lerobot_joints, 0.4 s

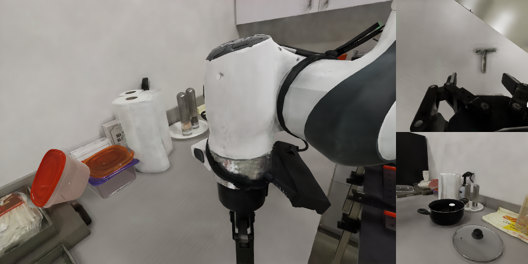R joints 30 21 15 -131 -11 150 24, 367 386 88, -1 1 -100, -52 86 1, 83. Camera 254 591 437, 60 -67 -44, -77 -62 -12
{"j1.pos": 30.4, "j2.pos": 20.5, "j3.pos": 14.7, "j4.pos": -131.1, "j5.pos": -11.3, "j6.pos": 150.3, "j7.pos": 24.4, "grip.pos": 100}

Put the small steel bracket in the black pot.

{"j1.pos": 32.7, "j2.pos": 21.8, "j3.pos": 14.1, "j4.pos": -129.9, "j5.pos": -13.5, "j6.pos": 150.2, "j7.pos": 26.8, "grip.pos": 99}
